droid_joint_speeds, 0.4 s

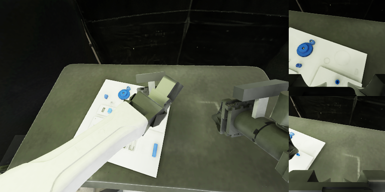R joints -3 67 53 -24 -10 -8, 332 -248 160, 78 12 -62, 16 -99 1, 30. L joints -42 120 98 -35 -30 -39, 414 -32 83, 68 7 -73, 11 -99 0, 50. Camera 189 -28 543, 51 5 -86, 1 -100 -5

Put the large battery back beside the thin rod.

[0.00, 0.00, 0.00, 0.00, 0.00, 0.00, 0.59, 0.01, -0.70, -0.89, 0.47, 0.09, 0.30, 0.35]
